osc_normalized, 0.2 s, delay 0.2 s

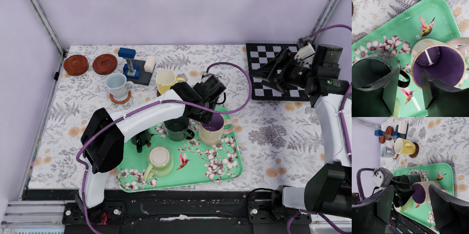R 353 -239 284, 71 56 -44, 6 -66 -75, 60. L 305 -57 130, 50 -20 -84, -40 -92 -2, 35. Camera -182 7 948, 51 2 -86, 0 -100 -3

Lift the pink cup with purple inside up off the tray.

[0.000, 0.000, 0.000, 0.000, 0.000, 0.000, -0.39, -0.003, 0.000, -0.043, 0.007, 0.001, 0.002, 0.23]
